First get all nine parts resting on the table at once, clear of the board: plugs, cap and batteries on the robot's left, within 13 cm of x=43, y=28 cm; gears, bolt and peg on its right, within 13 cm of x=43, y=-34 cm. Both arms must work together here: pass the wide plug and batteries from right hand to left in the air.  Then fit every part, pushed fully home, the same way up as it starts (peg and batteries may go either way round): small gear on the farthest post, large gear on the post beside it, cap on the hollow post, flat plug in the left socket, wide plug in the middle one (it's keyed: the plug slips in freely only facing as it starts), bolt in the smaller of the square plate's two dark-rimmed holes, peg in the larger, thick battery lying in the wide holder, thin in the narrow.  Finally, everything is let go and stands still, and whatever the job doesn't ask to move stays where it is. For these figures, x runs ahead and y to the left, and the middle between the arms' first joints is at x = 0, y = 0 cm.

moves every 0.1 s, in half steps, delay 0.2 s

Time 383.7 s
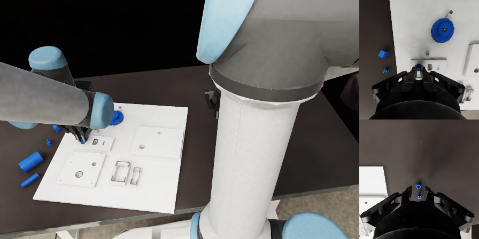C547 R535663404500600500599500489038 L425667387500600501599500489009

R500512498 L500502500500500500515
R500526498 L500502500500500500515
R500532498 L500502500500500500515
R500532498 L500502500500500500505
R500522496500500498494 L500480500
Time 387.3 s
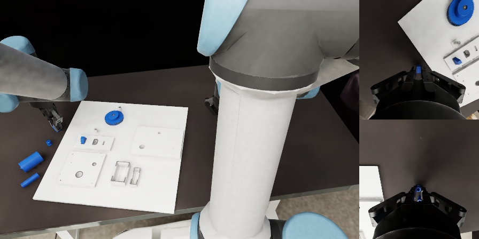C547 R535668404501600500599500489014 L400669401500600500574500433012

L500500500500500500488
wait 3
L500480498
L500460498
L519426492500490500490
L539406486500480500490
L587420467502454500490
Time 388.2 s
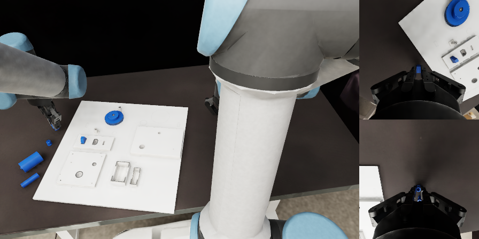C547 R535668404501600500599500489014 L400665401501600500574499433012

L618450452502438500490
L643488441502426500490
L643504441502426500490
L606536457502446500490
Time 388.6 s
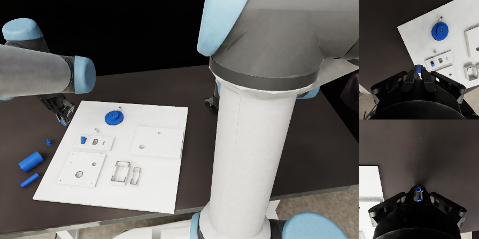C547 R535668404501600500599500489014 L416654394501600500590499457012

L569556471502464500490
L525554491502488500490
L512538497500494500490
L500516502
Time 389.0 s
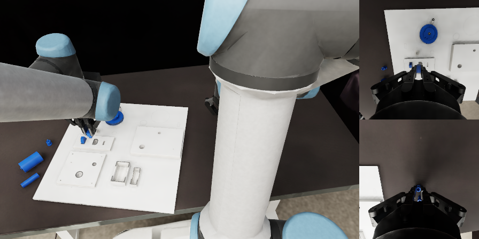C547 R535668404501600500599500489014 L433661386500600500599500487012

L500508500
hold
hold
hold
